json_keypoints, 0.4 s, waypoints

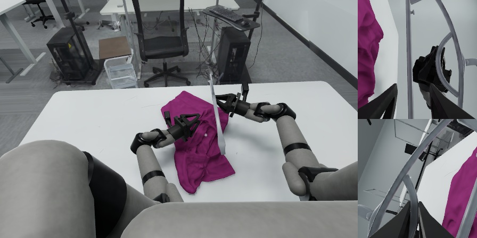R 619 -85 172, 51 86 2, 32 -17 -93, 10. L 554 -10 118, 58 -81 7, 0 8 100, 38. Base. Camera 66 61 653, 68 1 -74, 0 -100 -1
{"right": {"points": [557.4, -187.7, 169.4, 614.5, -82.3, 185.4, 623.9, -87.4, 157.9]}, "left": {"points": [484.8, 88.2, 110.1, 553.9, -7.2, 147.0, 554.0, -11.9, 89.2]}, "base": [0.0, 0.0, 0.000]}

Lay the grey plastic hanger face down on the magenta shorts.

{"right": {"points": [561.8, -172.5, 168.2, 618.4, -68.1, 188.3, 625.2, -70.1, 169.6]}, "left": {"points": [484.9, 88.3, 110.1, 554.1, -7.1, 146.7, 554.2, -11.7, 89.1]}}
